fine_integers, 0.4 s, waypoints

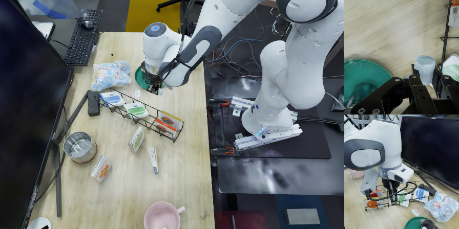R 449 -99 129, 2 -3 -100, 45 89 -2, 22. Camera 367 506 972, 2 -50 -87, -100 -3 0
44869,-9900,12918,7281,30278,-384,2241

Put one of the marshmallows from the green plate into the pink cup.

42808,7574,16673,378,30318,-37,2271
